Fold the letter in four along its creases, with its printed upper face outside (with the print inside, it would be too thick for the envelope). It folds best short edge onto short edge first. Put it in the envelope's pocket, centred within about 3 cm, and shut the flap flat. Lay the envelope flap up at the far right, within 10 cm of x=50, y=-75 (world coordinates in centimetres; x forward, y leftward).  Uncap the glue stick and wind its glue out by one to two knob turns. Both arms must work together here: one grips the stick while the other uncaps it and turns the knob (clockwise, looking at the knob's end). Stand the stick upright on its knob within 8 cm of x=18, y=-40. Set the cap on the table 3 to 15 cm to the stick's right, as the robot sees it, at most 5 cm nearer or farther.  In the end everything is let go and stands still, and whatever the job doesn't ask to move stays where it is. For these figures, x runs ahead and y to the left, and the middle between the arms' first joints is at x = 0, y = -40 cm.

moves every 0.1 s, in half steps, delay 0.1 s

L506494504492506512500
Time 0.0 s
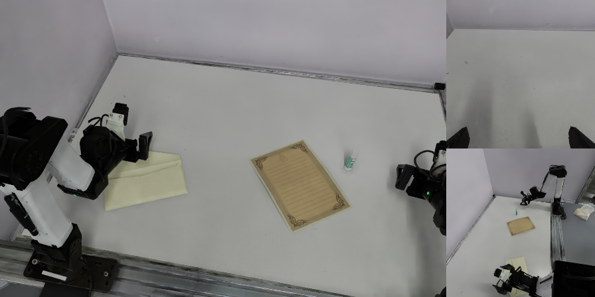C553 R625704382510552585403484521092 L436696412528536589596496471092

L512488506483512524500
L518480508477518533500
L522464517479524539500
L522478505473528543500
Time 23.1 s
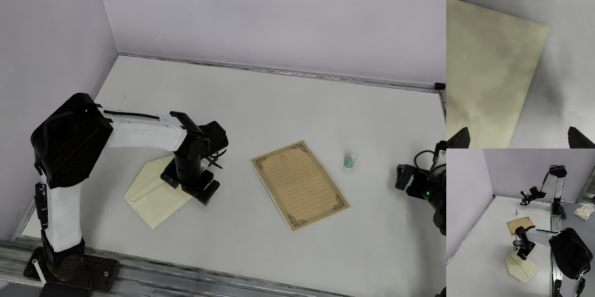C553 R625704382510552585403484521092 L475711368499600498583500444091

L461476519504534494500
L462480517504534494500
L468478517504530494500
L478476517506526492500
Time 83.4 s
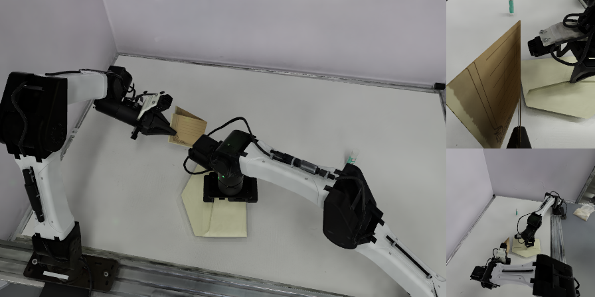C553 R501712365501599514400500502083 L467686400586548485483501402001

R561470464498512502500
R567456468500518504500
R559460476504522508500
R547462477506520510500
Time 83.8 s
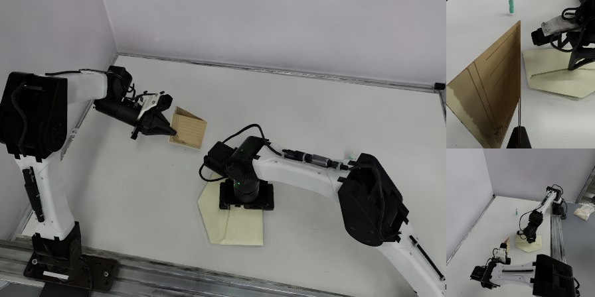C553 R513714360504599512400503508082 L467686400586548485483501402001

R557460474504520508500 L522496499486500502499
R559462476504522508500 L544492497472498503499
R551462477504520510500 L550490499470498505499
R559462474504522508500 L564494496462498507499
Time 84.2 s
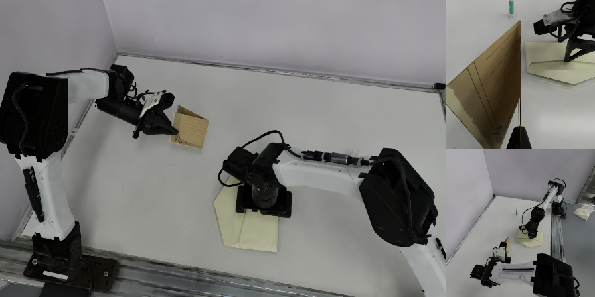C553 R523714356505599511401504516082 L469684400586548484483497401001

R561464474504522508500 L564504494452496509499
R551464475506520508500 L556514494452494509499
R557464476504520508500 L560514490450494511499
R559466476506522508500 L564512486448494513499
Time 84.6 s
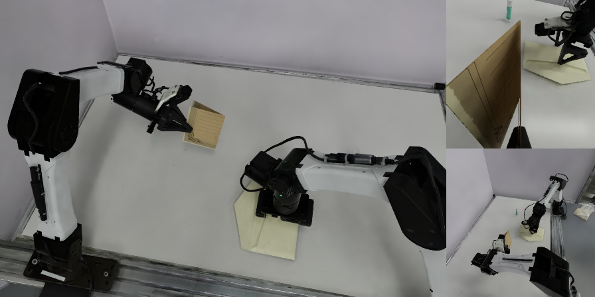C553 R536714352507599511404504526082 L479682399585548476484480403001

R551466477506520508500 L558508488454494511499
R557466476504520508500 L564512484452496513499
R557468478506522508500 L567516478450494515499
R553472477504520508500 L560514484454494513499
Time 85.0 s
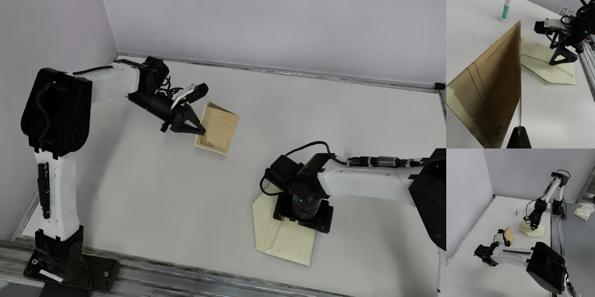C553 R546713349508599511406504534082 L487682398583548470487465407001

R559472476504520508500 L565518478454494515499
R559472476506520508500 L569518476452494515499
R553476475504518508500 L561516480456496513499
R553478475504520506500 L571520472452496517499
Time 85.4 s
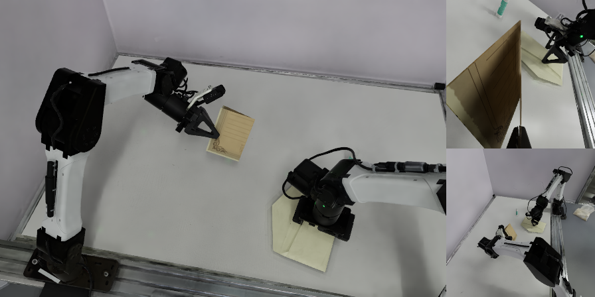C553 R559713344509599510410503544082 L497683394580547463492447416001

R551482479504522506500 L577522464447496519499
R537486481504518506500 L561518472458496515499
R526492485502512506500 L565522462456496517499
R512498490504506506500 L567524460453496519499
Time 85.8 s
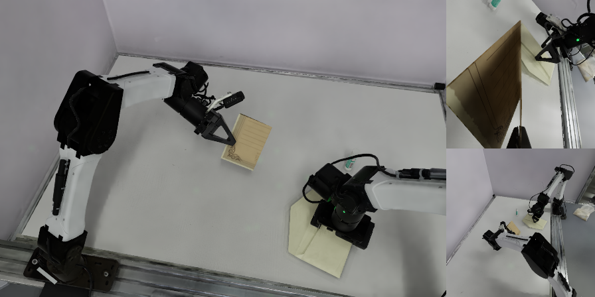C553 R567713341509599510415502552082 L506685389576547455498432426001

R506500492502504506500 L557520472460496517499
R500494494 L565526462457496519499
R498490494 L565528452455496521499
R498490494 L555524461461496519499
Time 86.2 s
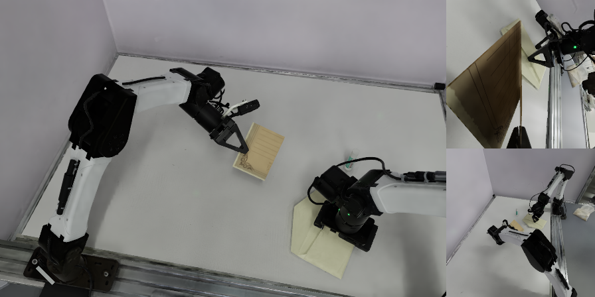C553 R568714341508599511415501553082 L513687384573546450506422437001

R498490492 L563528456461498519499
R496490492 L567532454459498521499
R496490492 L557530462466496517499
R496490494500500502511 L561534452463498521499
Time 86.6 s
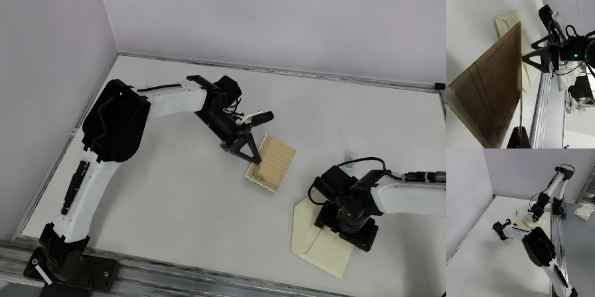C553 R568714341508599511415500553082 L522690377569545443517414452001

R496492494500500502511 L562536446461498523499
R496494494498500502508 L557532456467498519499
R498498492 L553536449467498521499
R498500492 L547536451469498519499
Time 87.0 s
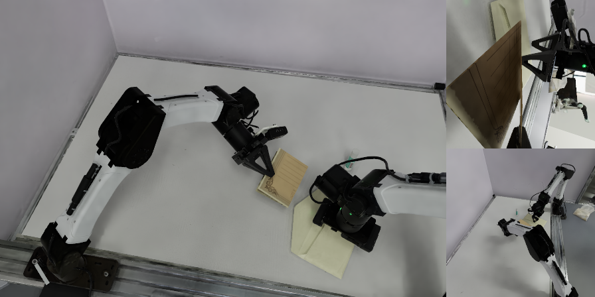C553 R568713342506599513416498554091 L529693370565544438526411463001

R498500494 L547530459474498517499
L543528463476498513499
L533524475482498510499
R500490500 L522518487486500504499
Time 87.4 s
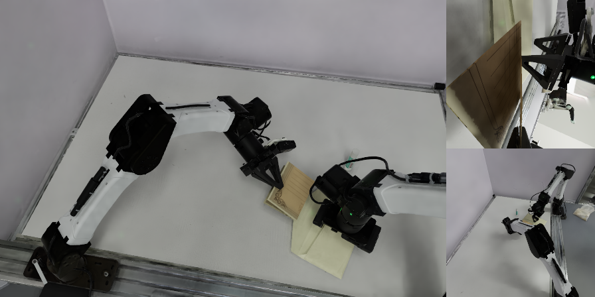C553 R568713341506599512416499554091 L534696364561544434535410473001

R500482502 L516514494492500500499
R498476502 L514514498494500498499
R496474506 L510516496494502498499
R492472510 L510516496
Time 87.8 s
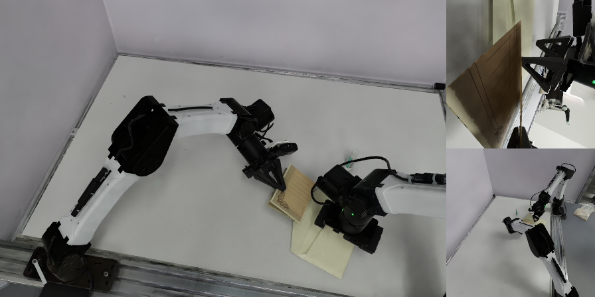C553 R569712340507599510416500554091 L535697363561543433537410476001

R492470512 L508516496
R490468514 L506510496
R490474514 L504500496
R490478514 L506492498
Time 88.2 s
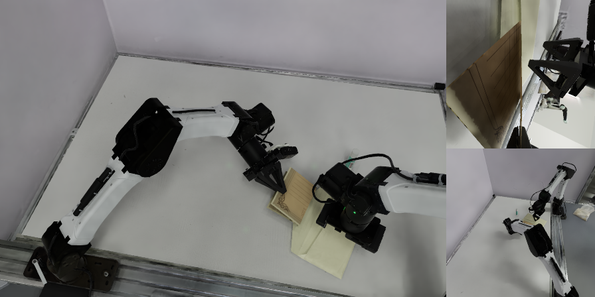C553 R569709339507599510416501554091 L536700362561541432537410479001

R490486514 L504492500
R490488514 L502496502
R488488516
R488488516
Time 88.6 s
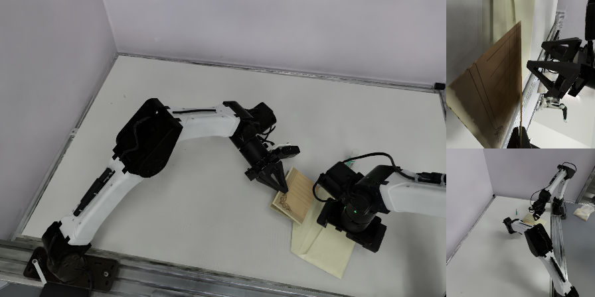C553 R569709339508599510416501554091 L536698362561540432536409478001

R490488514
R494494508
hold
hold
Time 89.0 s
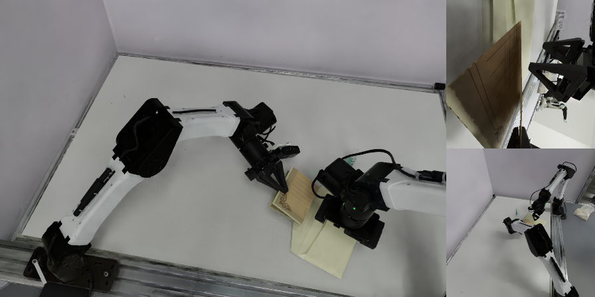C553 R568707341506599511416499554091 L536698362561540432536409478001

hold
R508502500506498506460 L506512492500496500499
R516502500512498514460 L512524482500494502499
R524504497515496522460 L521536477500494502499
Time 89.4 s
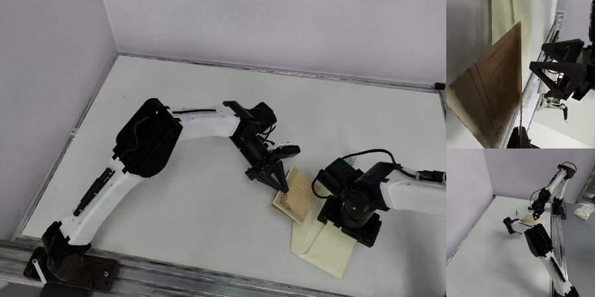C553 R568707341504599513416497554053 L537700362562540432535409478001

R530510495515494524460 L525538475500494504499
R528514501517492526460 L526526483
R522516503517490528469 L520530493502494502499
R512516502513490520488 L512532494500494506499
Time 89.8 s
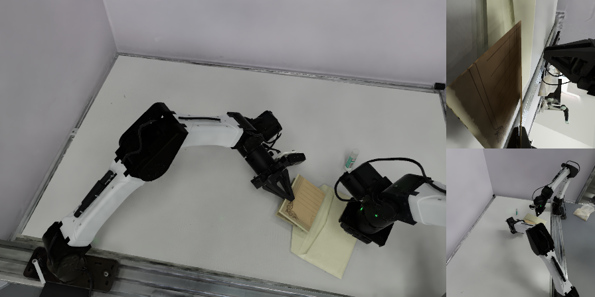C553 R573706340494598519417485554007 L541702358562539432533408478001

R500512506510492514500 L510534494498494508499
R490526508506492508500 L504534494498494510499
R494544502502494504500 L500530494498496510499
R500554498 L498526496500496510499
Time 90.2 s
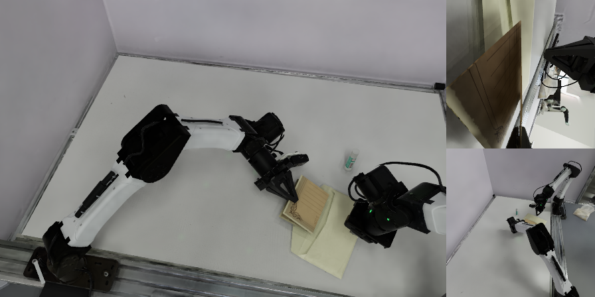C553 R574707341487596524418476551000 L543703358563538432532408478001

R502554496 L496524498500496510499
R500538500 L496524500500496510519
R500526502 L496524500500496510519
R502518500 L496522500500496510516
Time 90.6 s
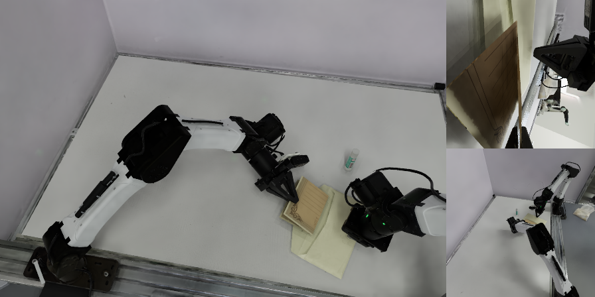C553 R574712341487596524418476551000 L543704358563539433533408478019

R504518496 L496518498500496508500
R506520494 L496512498
R506520494 L496506498
R506518494 L482490508
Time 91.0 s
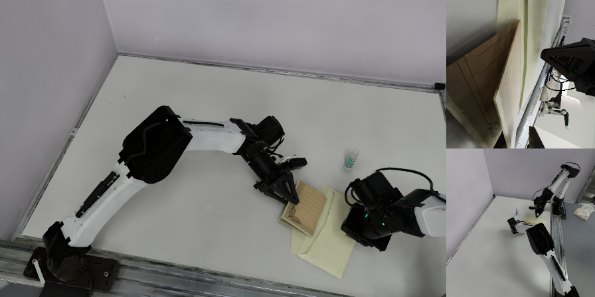C553 R573712341486596524417475551000 L543706358563541434537409479019

R502510498 L468474517
R502508498 L463468521508492500500
R502508498 L467456523516484498500
R502508498 L473440531524474497500
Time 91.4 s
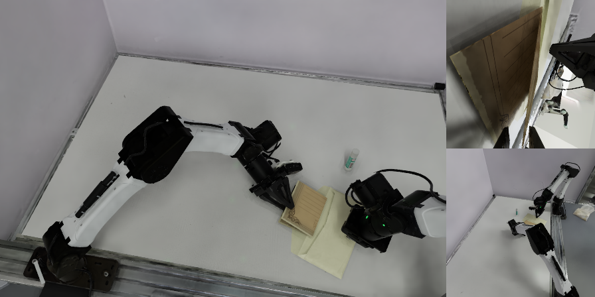C553 R574713341486596524417475550000 L538710356561543433542411481019

R502508498 L491422542532470491500
R502508498 L501418548536468489500
R502508498 L503426548536466491500
R502508498 L505438542528474493500
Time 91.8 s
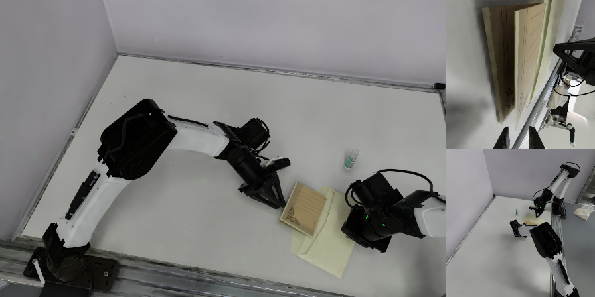C553 R574713341486596524417475550000 L534706357566551445547415477019

R502508498 L507446534520482493500
R502508498 L511450532545514471500
R502508498 L507456524573542452500
R502508498 L505456520602566435500
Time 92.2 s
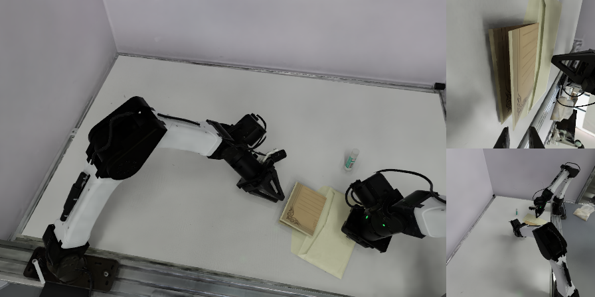C553 R574713341486596524417475550000 L533704361569556455544417466019

R502508498 L508456516618580423500
R502508498 L508454516628588417500
R502508498 L506454516632592416500
R502508498 L506454516634594416500
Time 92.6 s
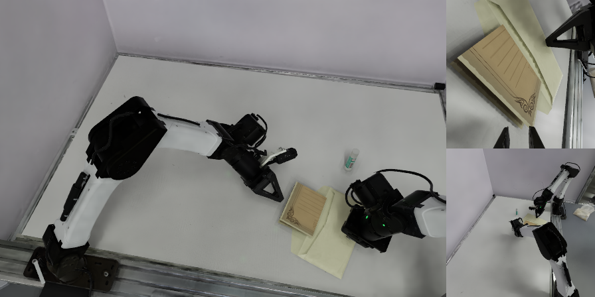C553 R574713341486596524417475550000 L534704361569557455506434425019

R502508498 L504454514634596416500
R502508498 L520456505602572433540
R502508498 L534458497569548452540
R502508498 L544460491541526467540
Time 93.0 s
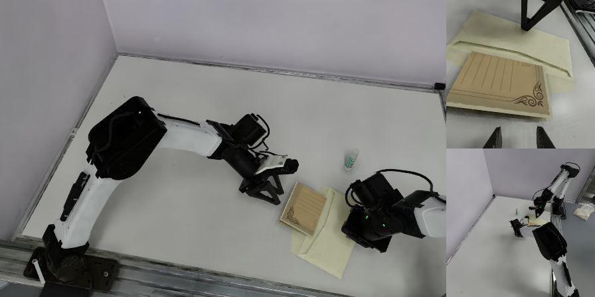C553 R574713341486596524417475550000 L534704361569558456459481411046

R502508498 L540460493527514477520
R502508498 L542462497519508480514
R502508498 L540466505514504484500
R502508498 L540468509512502486500
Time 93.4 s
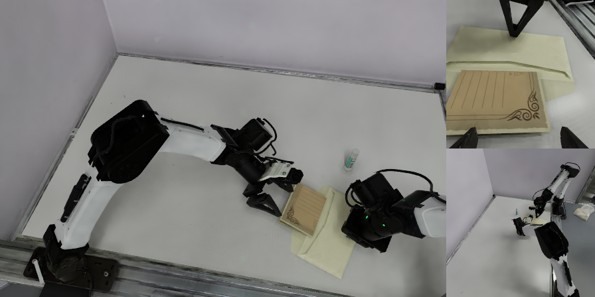C553 R574713341486596524417475550000 L537703357569557456451493413077

R502508498 L538472507510502488500
R502508498 L536480503508502490500
R502508498 L532484501506500492500
R502508498 L534484503504500492500
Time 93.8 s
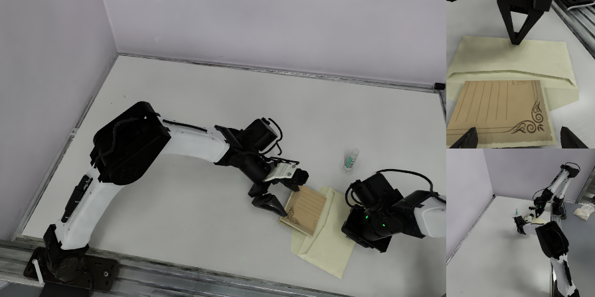C553 R574713341486596524417475550000 L540703356570557457450496414077

R502508498 L530480505504500492500
R502508498 L526476509504500490500
R502508498 L520476513504498492500
R502508498 L518476512504500492500
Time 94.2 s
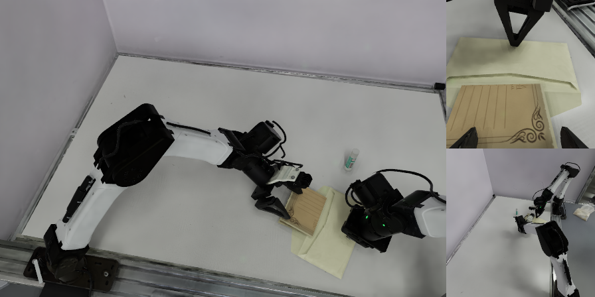C553 R574713341486596524417475550000 L542703355570557457449497414077

R502508498 L518476512504500492500
R502508498 L518476510504500492500
R502508498 L516480508502500492500
R502508498 L508488506
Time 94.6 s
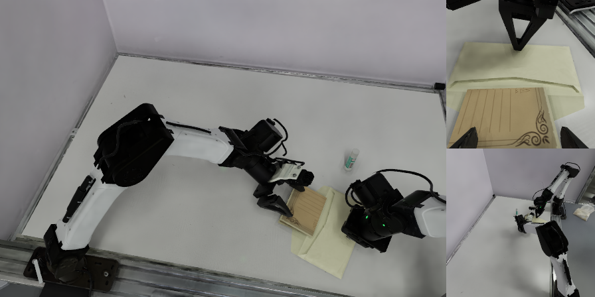C553 R574713341486596524417475550000 L543701356571556458449499414077

R502508498 L504494504
R502508498 L502496502
R502508498
R502508498
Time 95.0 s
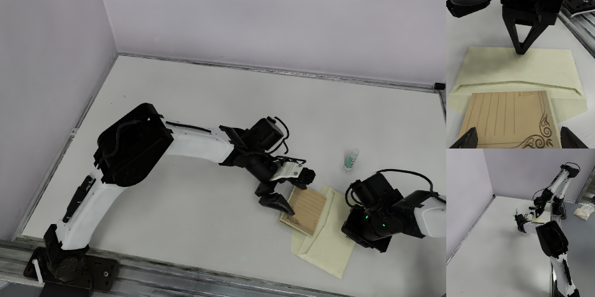C553 R574713341486596524417475550000 L544700357572556458449500414077

R502508498
R502508498
R502508498 L502530508
R502508498 L506556514500504500500
R502508498 L506554512
R502508498 L500556506
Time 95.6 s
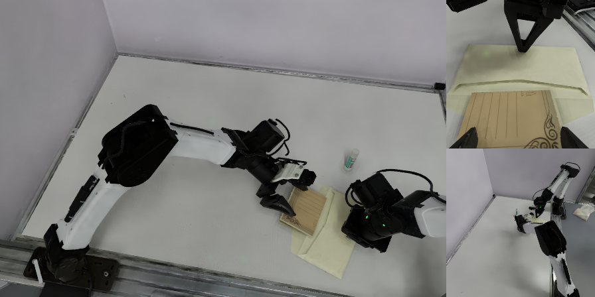C553 R574713341486596524417475550000 L545705357571556458449499414077

R502508498 L494542506
R502508498 L496524508504504494500
R502508498 L494524508504504494500
R502508498 L490518508
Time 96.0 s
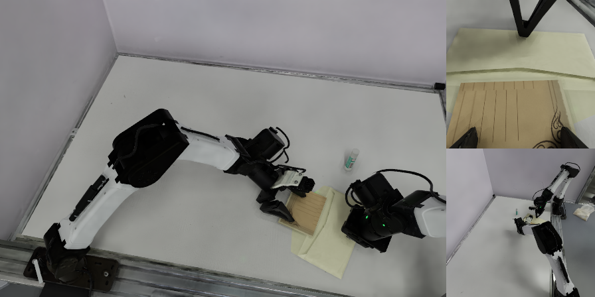C553 R574713341486596524417475550000 L546712357571556457449499414077

R502508498 L490514506
R502508498 L470508513
R502508498 L453502523
R502508498 L453502521
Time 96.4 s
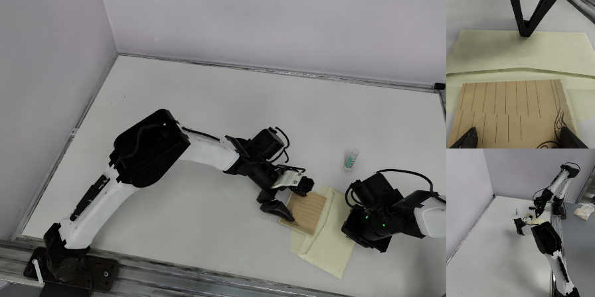C553 R574713341486596524417475550000 L545712359572555457448500415077

R502508498 L445502521
R502508498 L443502518
R502508498 L442502516502502506500
R502508498 L444500514502500506500
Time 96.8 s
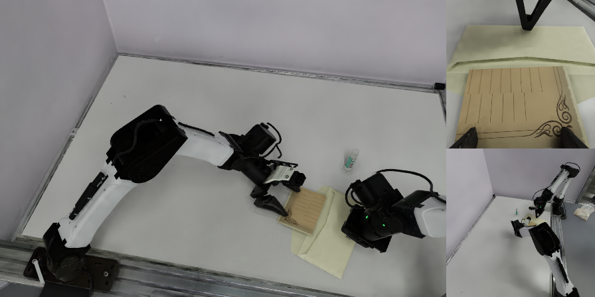C553 R574713341486596524417475550000 L542712362572553456447501415077

R502508498 L448500513502500506500
R502508498 L456498503502500508500
R502508498 L464502499500502508500
R502508498 L470506495502502506500
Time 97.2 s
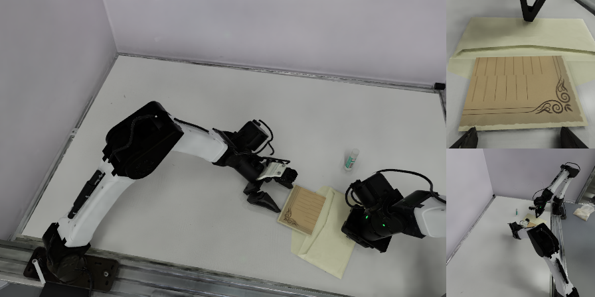C553 R574713341486596524417475550000 L538713365573553456448501415077

R502508498 L470512495502502506500
R502508498 L470518497502500506500
R502508498 L470518497502500508500
R502508498 L470518497502500508500
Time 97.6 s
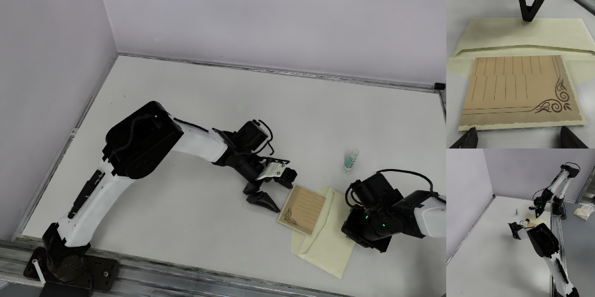C553 R574713341486596524417475550000 L538713365573553456447501415077

R502508498 L470516497502500508500
R502508498 L470516497502500508500
R502508498 L470518497502500508500
R502508498 L470518497502500508500
R502508498 L472516497502500508500
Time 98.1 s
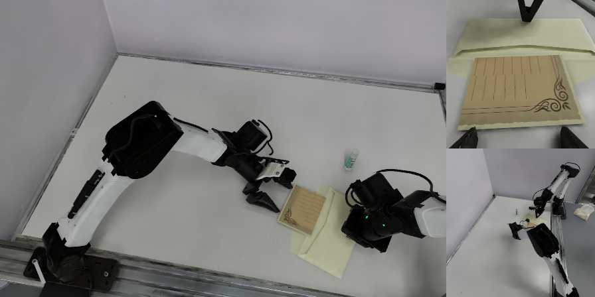C553 R574713341486596524417475550000 L537713364573552455447501415077

R502508498 L478516497502498510500
R502508498 L486516498502498510500
R502508498 L490516500500498508500
R502508498 L492514500500498508500
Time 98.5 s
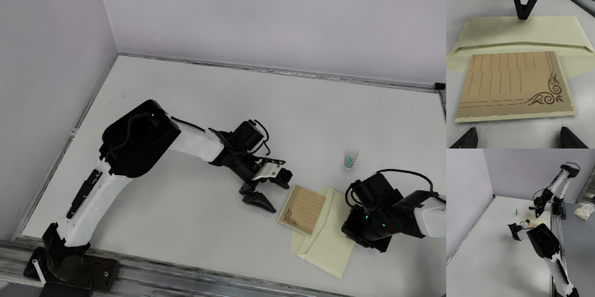C553 R574713341486596524417475550000 L535713364572553455446502416077

R502508498 L494514500500498508500
R502508498 L498512498500498508500
R502508498 L502508494500498506500
R502508498 L510508490500498506500
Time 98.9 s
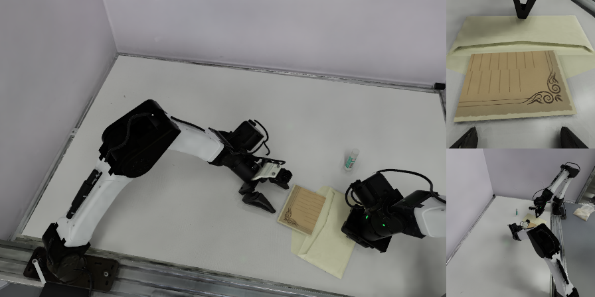C553 R574713341486596524417475550000 L535713364572553455446502416077

R502508498 L520508485500498506500
R502508498 L531508479500498506500
R502508498 L541508473500496506500
R502508498 L551506465
R502508498 L559508460
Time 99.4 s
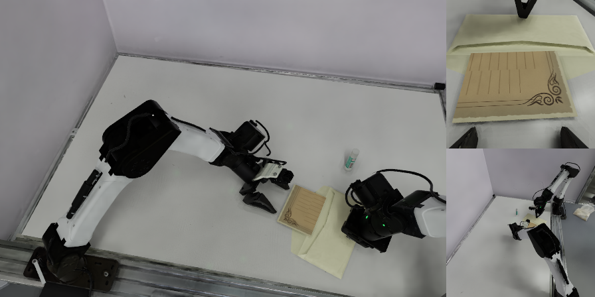C553 R574713341486596524417475550000 L537713363571555456447500415077

R502508498 L561506460
R502508498 L561508464
R502508498 L563508466
R502508498 L563508466
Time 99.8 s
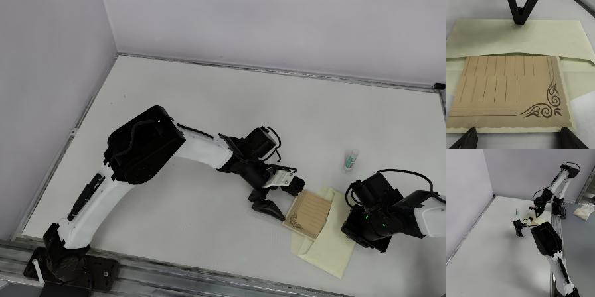C553 R574713341486596524417475550000 L542713358570557457447501415077

R502508498 L553508471
R502508498 L541508479496500496500
R502508498 L532508485496500496500
R502508498 L528508489494500496500
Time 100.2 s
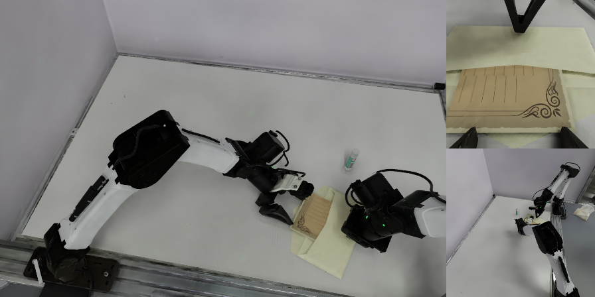C553 R574713341486596524417475550000 L545713356570557458448501415077

R502508498 L506496500496500496500
R502508498 L490484510496500496500
R502508498 L476476517
R502508498 L478478513
